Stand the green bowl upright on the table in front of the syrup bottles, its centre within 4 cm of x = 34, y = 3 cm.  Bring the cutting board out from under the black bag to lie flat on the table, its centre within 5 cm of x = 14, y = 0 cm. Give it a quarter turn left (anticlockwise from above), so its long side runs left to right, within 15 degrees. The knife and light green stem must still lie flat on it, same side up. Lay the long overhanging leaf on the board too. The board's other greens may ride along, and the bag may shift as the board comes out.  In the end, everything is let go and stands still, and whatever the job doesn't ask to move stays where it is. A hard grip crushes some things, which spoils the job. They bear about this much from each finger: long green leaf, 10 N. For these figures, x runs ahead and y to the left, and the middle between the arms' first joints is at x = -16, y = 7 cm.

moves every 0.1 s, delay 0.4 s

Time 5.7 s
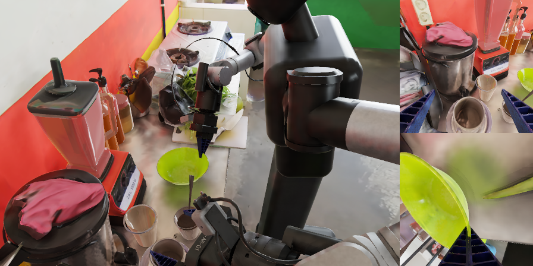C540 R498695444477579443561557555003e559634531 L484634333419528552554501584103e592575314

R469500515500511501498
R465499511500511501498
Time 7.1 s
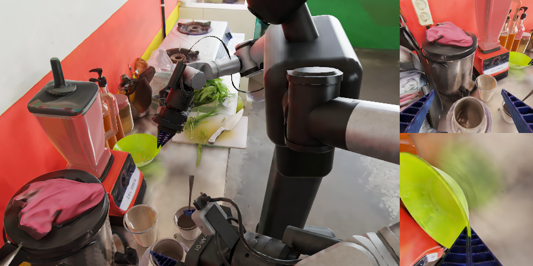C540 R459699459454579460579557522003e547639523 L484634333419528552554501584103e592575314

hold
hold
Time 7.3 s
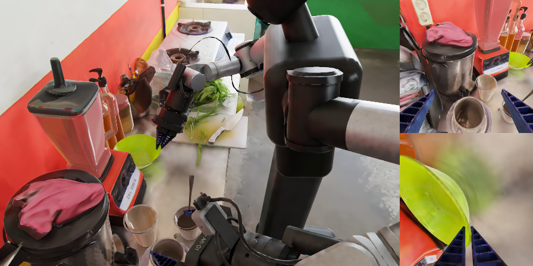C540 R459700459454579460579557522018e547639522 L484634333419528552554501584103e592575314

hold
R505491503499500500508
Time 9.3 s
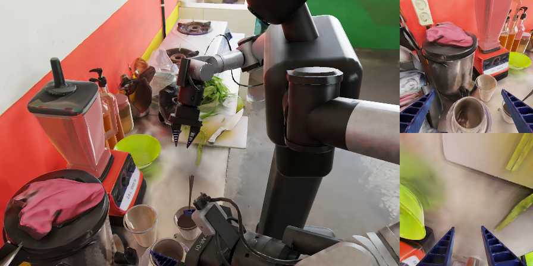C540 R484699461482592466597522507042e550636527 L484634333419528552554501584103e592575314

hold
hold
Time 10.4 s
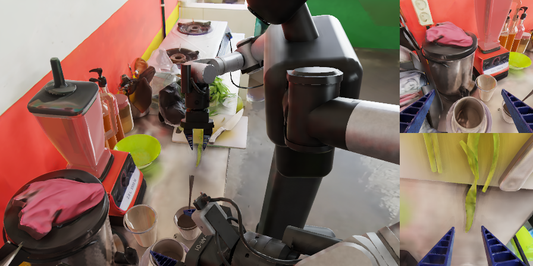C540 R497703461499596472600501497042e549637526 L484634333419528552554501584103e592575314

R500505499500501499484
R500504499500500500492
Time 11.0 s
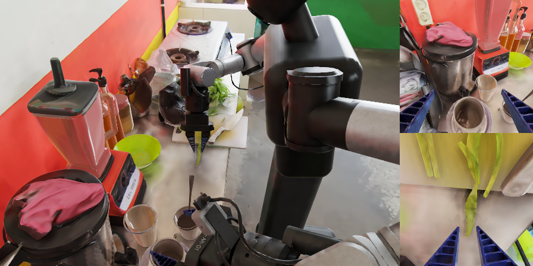C540 R497706461499596472600500497027e549638525 L484634333419528552554501584103e592575314

R500504499
R501504499
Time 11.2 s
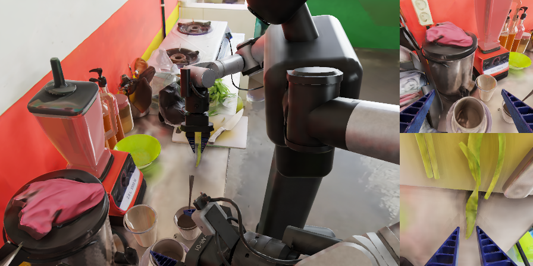C540 R497707461499596472600500497027e549638524 L484634333419528552554501584103e592575314

R501504499
R500504499
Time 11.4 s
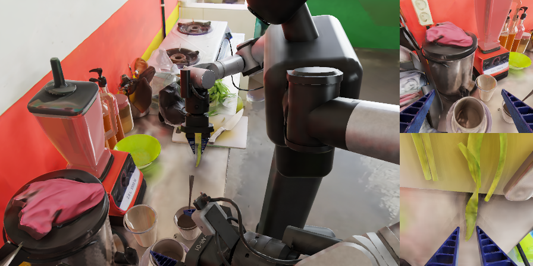C540 R497708461499596472600500497027e549638524 L484634333419528552554501584103e592575314

R500504499
R500504499
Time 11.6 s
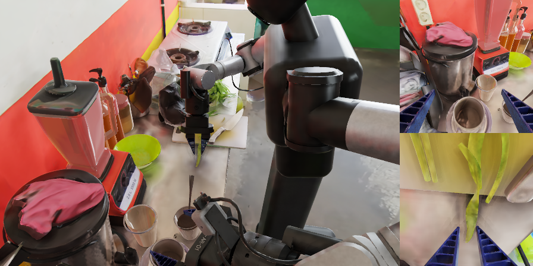C540 R497708461499596472600500497027e549638524 L484634333419528552554501584103e592575314

R500500500
hold
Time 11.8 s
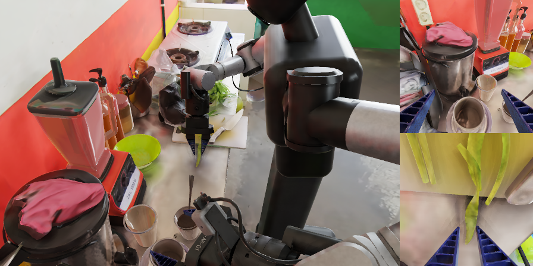C540 R497709461499596472600500497027e550639524 L484634333419528552554501584103e592575314

R500499500
hold
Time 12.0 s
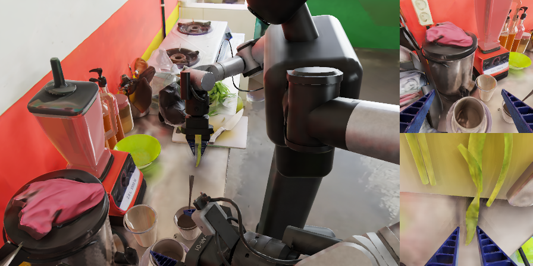C540 R497709461499596472600500497027e550639524 L484634333419528552554501584103e592575314

hold
hold
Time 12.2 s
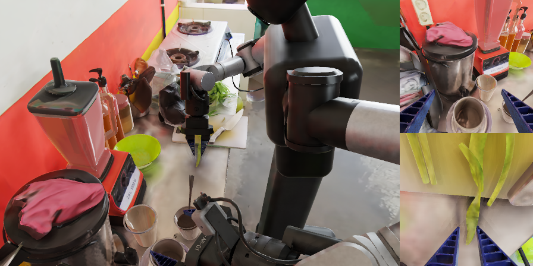C540 R497709461499596472600500497027e550639524 L484634333419528552554501584103e592575314

hold
R500498500
R500498500500500501484
R500499500500500501484
R500500500500501500491
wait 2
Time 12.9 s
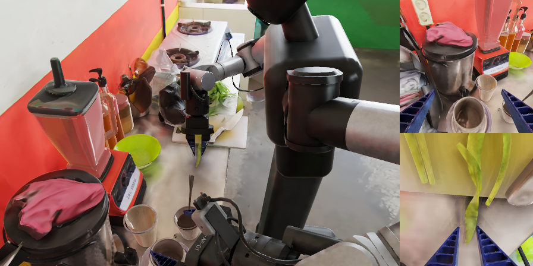C540 R497709461499596472600500497023e550639524 L484634333419528552554501584103e592575314

hold
R501495500
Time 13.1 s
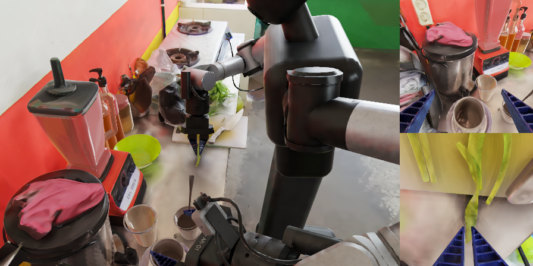C540 R497709461499596472600500497012e550639524 L484634333419528552554501584103e592575314

R501489500
R500484500
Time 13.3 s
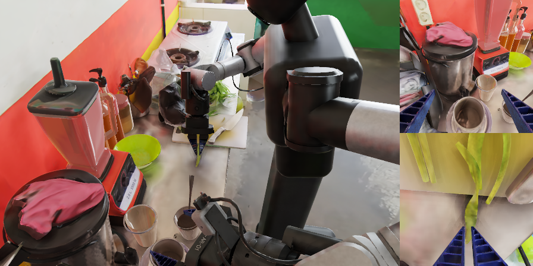C540 R497709461499596472600500497012e550639524 L484634333419528552554501584103e592575314

R498481500
R498488500
R499495500
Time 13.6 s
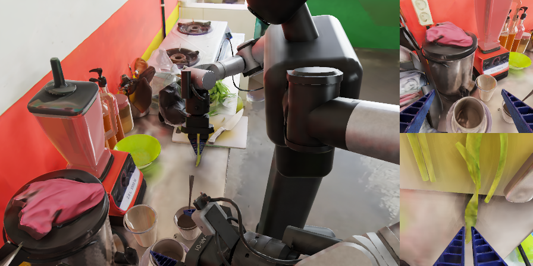C540 R498707461499596472600500496012e550638524 L484634333419528552554501584103e592575314

hold
hold
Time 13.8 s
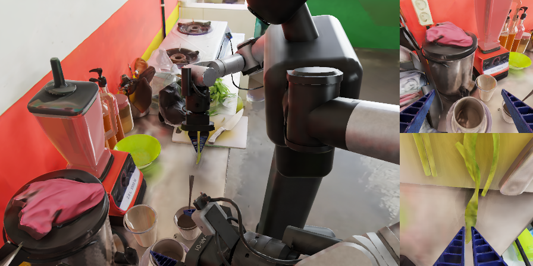C540 R498703461499596472600500496012e549637525 L484634333419528552554501584103e592575314

hold
hold
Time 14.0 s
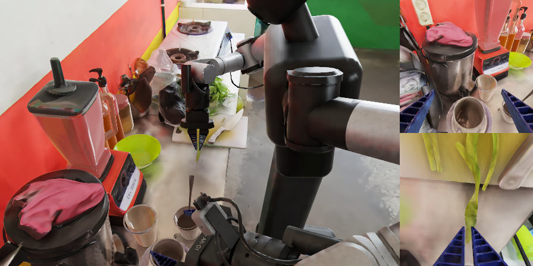C540 R497702461499596472600500496012e549637525 L484634333419528552554501584103e592575314

R511500509500504500500
R522500518500509500500
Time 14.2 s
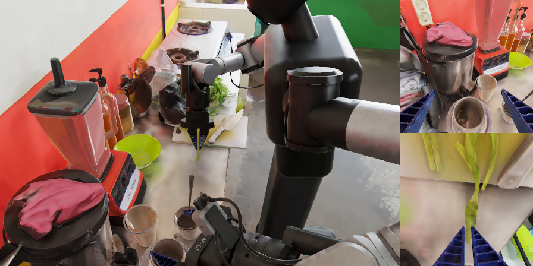C540 R497702461499596472600500496012e549637526 L484634333419528552554501584103e592575314

R529501522501511500500
R529500521500510500500
R528500520500510500500
R527500521500511500500
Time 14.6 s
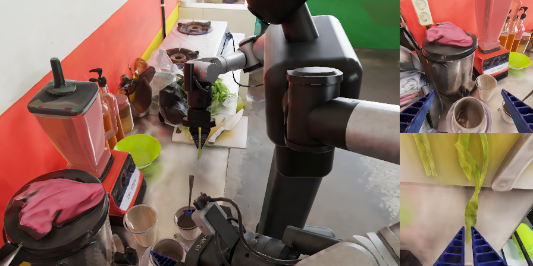C540 R500702463497596472600500492012e553636528 L484634333419528552554501584103e592575314

R528499520500510500500
R528500521500510499500
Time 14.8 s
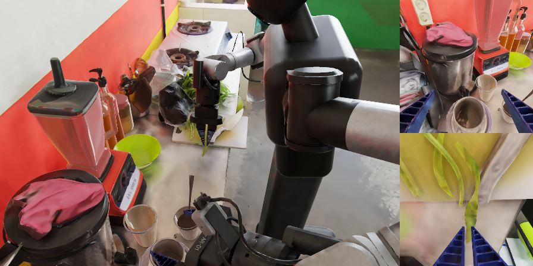C540 R506702468495596473599501484012e561634532 L484634333419528552554501584103e592575314

R528501520500510499500
R529502522500511500500
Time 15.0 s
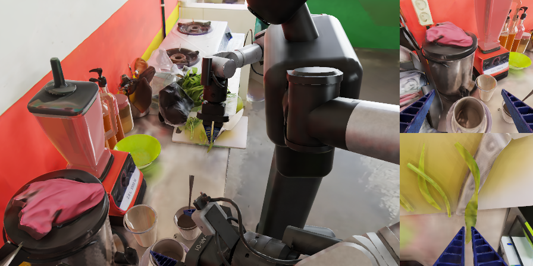C540 R511702473493596473597501476012e570631535 L484634333419528552554501584103e592575314

R528502520500510500500
R524505517501509499500
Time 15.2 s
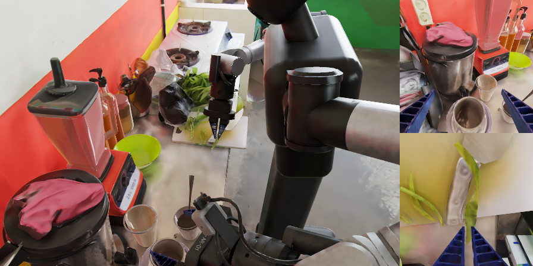C540 R517702477491596474595501469012e578626537 L484634333419528552554501584103e592575314

R518508514501508499500
R511506507500504500500
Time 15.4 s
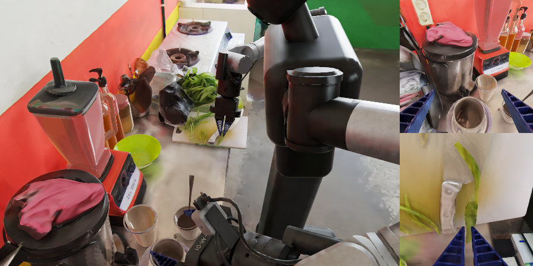C540 R523702482489596474592500461012e585621539 L484634333419528552554501584103e592575314

R504507503
R501510502
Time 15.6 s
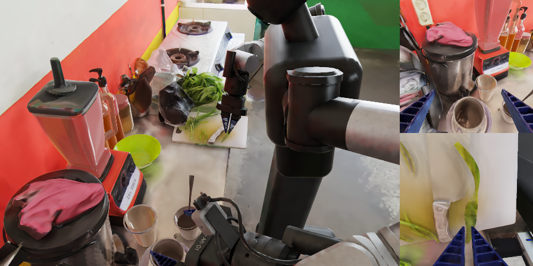C540 R528702486487596476589501455012e593616539 L484634333419528552554501584103e592575314

R501507500500500500514
R500502500500500500514
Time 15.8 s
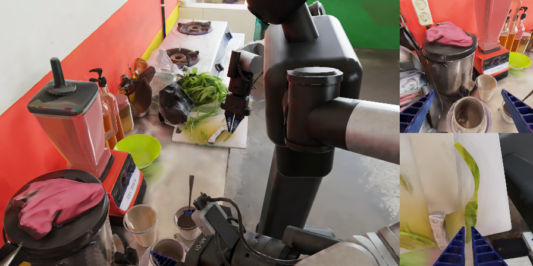C540 R531704488486596477587500451012e596614538 L484634333419528552554501584103e592575314

R499501499499500500508
R500501499
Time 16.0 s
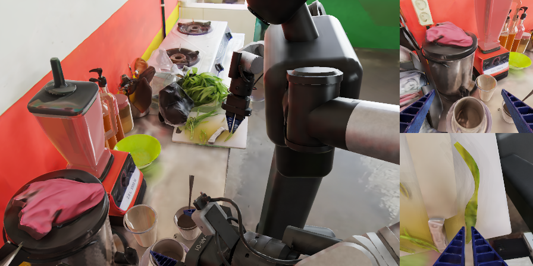C540 R532705489486596477587501450012e597614538 L484634333419528552554501584103e592575314

hold
hold
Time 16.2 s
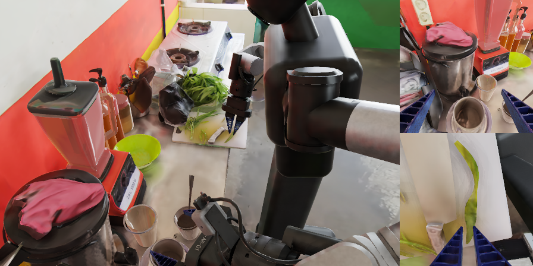C540 R532706489486596477587501450021e598614538 L484634333419528552554501584103e592575314

hold
R500487500
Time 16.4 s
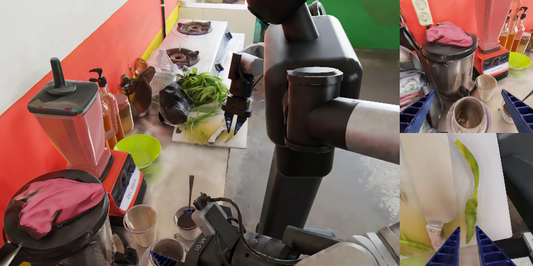C540 R532707489486596476587500450025e598614538 L484634333419528552554501584103e592575314

R500474500
R499481501
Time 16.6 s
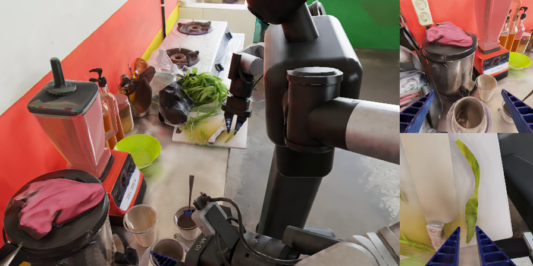C540 R532707489486596476587500450025e598614538 L484634333419528552554501584103e592575314

R500495500
hold
hold
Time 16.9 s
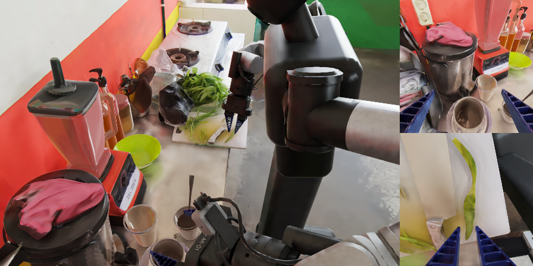C540 R532703489486596476587500450025e597612538 L484634333419528552554501584103e592575314

hold
R501500501500499505500
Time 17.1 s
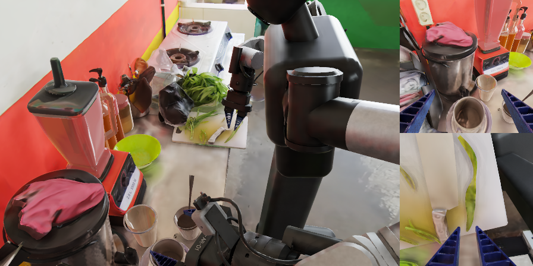C540 R531700489486596476587500450025e597609539 L484634333419528552554501584103e592575314

R501500501500497510500
R504500500500496513505
R505500501500496515505
R508500500501497515506
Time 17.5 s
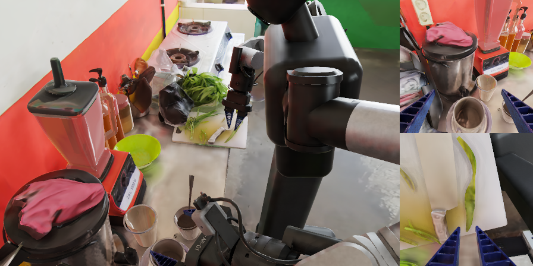C540 R531700489484596476587502451025e598609539 L484634333419528552554501584103e592575314

R509500500503498516500
R511499497504498516505
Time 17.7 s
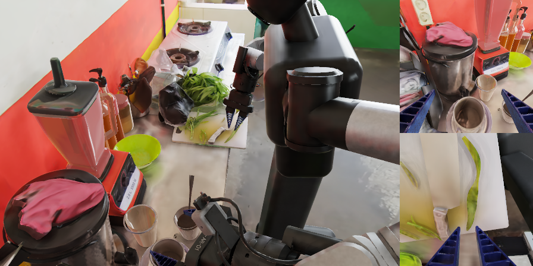C540 R531700489477594476588510454026e603607537 L484634333419528552554501584103e592575314

R513499496504498515500
R514499495505499514506
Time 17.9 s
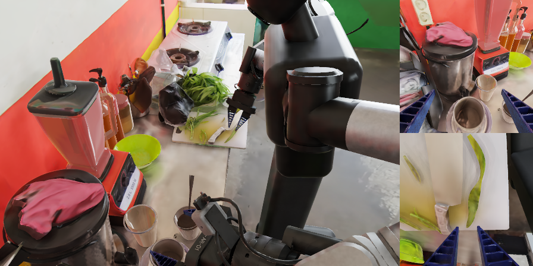C540 R532700489466591475588521457030e610604534 L484634333419528552554501584103e592575314

R515500495507500514505
R516500493507500514506
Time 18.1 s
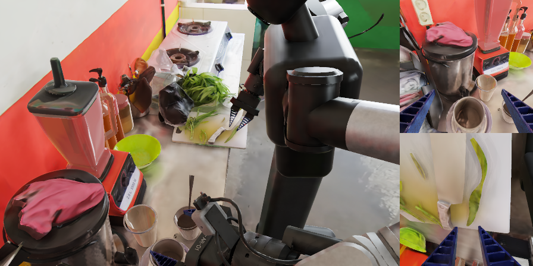C540 R534699488452585477584537461034e619601527 L484634333419528552554501584103e592575314

R517501493508500513500
R518502492509500513505
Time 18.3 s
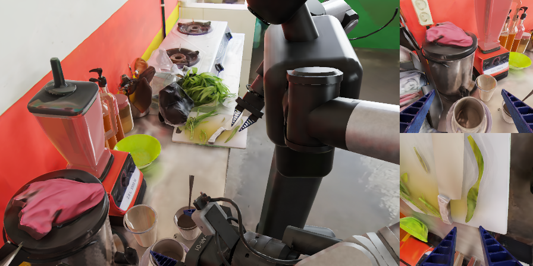C540 R535699488445581478581545463037e623600523 L484634333419528552554501584103e592575314

R518502491509500513500
R518504490510500512500
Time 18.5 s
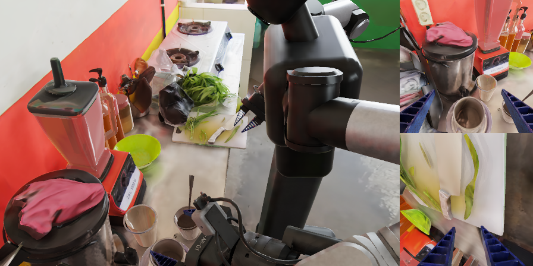C540 R537698486436575482575557467041e629599516 L484634333419528552554501584103e592575314

R517506490511500511500
R516507490510501510500
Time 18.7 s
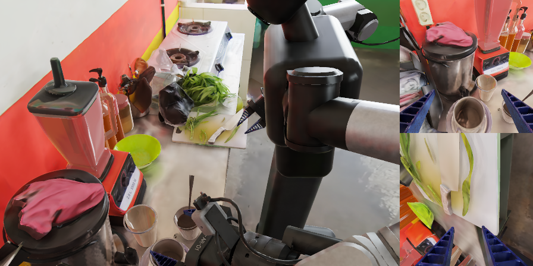C540 R540698485428568487569567472044e633598509 L484634333419528552554501584103e592575314

R514507492509501508500
R511507494507500506500
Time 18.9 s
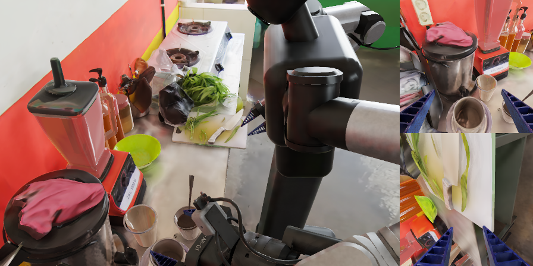C540 R543698483421561491561576477046e636599502 L484634333419528552554501584103e592575314

R506504497504500504500
R504504497503500503500
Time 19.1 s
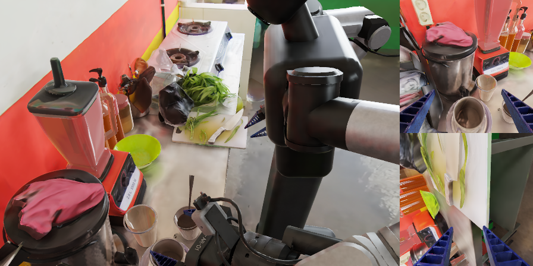C540 R546699481416555496554582484046e638601495 L484634333419528552554501584103e592575314

R504504496504499503500
R504504497503499503500
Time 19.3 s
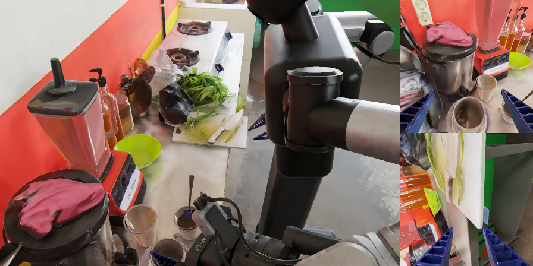C540 R549700479413550499550586489046e638604490 L484634333419528552554501584103e592575314

R503504498503500503500
R503504497503500503500
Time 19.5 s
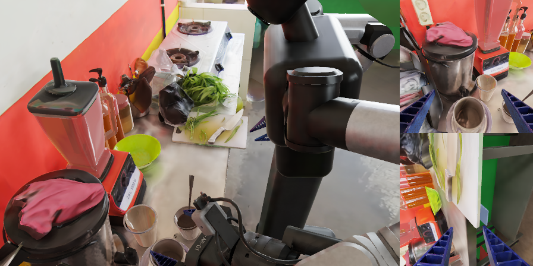C540 R550700479412547501547588491046e638605488 L484634333419528552554501584103e592575314

R504503496503500503500
R503503498503500502500
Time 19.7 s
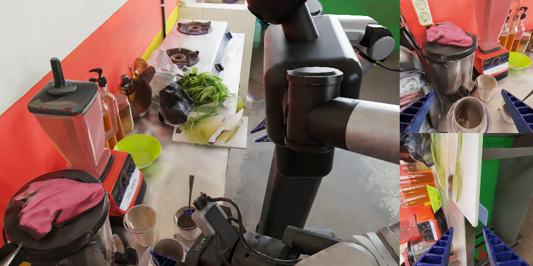C540 R551701478411545501545589494046e638607487 L484634333419528552554501584103e592575314

R502502499
hold
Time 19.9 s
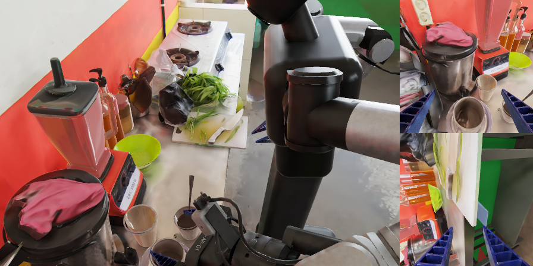C540 R552702477410543502543590496046e638608486 L484634333419528552554501584103e592575314

hold
hold
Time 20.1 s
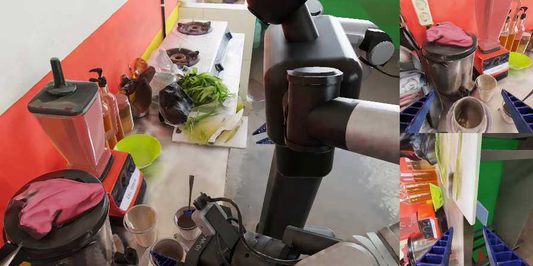C540 R552702477409541503541591498046e638609484 L484634333419528552554501584103e592575314

R495504500500500504500
R490509500500500508500
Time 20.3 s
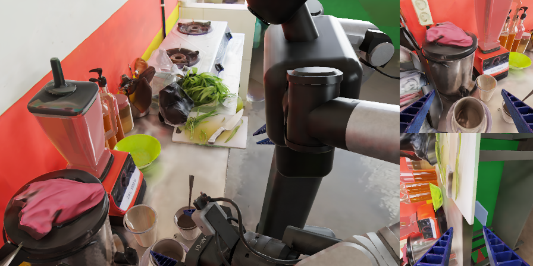C540 R553703477409541503541591499046e638610484 L484634333419528552554501584103e592575314

R484512501501500512500
R481513501501500514500
R476511501500499513489
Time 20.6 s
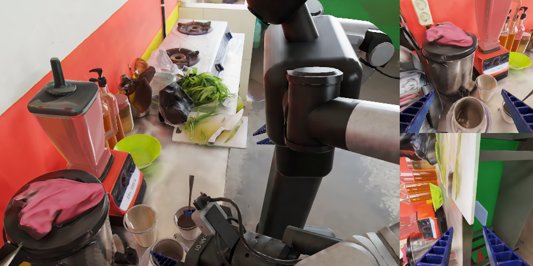C540 R552703477408539503539592499046e637612484 L484634333419528552554501584103e592575314

R473508501500499512489
R475505501501500510487
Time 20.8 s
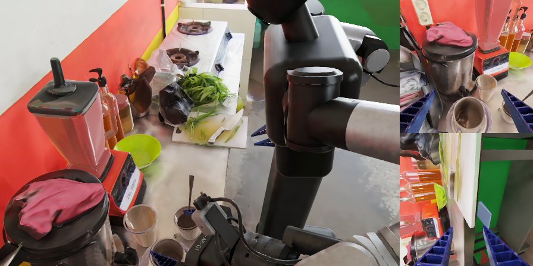C540 R550704477406533504533594499046e635617483 L484634333419528552554501584103e592575314

R479504501501500508492
R489502501500500505468
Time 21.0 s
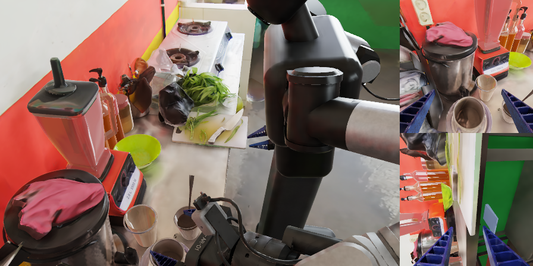C540 R544707477402520503520598499042e630628483 L484634333419528552554501584103e592575314

R497501501500500501471
R500500501500500500486
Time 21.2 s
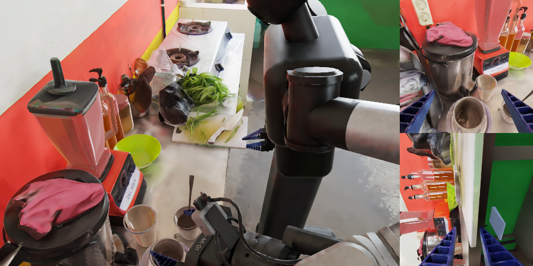C540 R539708477401514503514599500035e627633483 L484634333419528552554501584103e592575314

R500501501500500500490
R501501501500500500491
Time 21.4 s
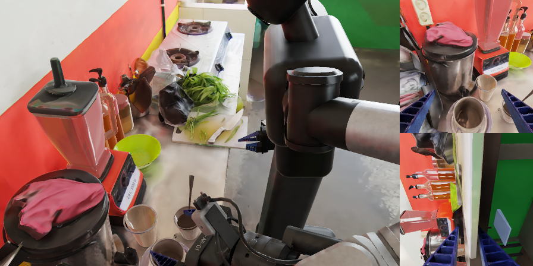C540 R536708477400509503509600500022e623637483 L484634333419528552554501584103e592575314

R500501501500500499491
R506487495
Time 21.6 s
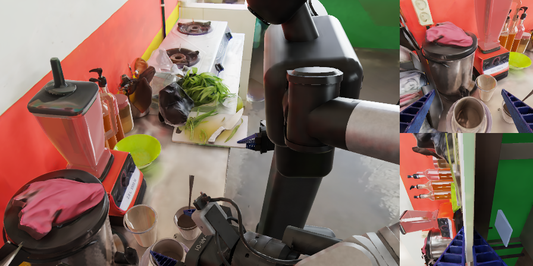C540 R535708477400508503508600500011e623638483 L484634333419528552554501584103e592575314

R512473490499500500491
R514479477499498500491
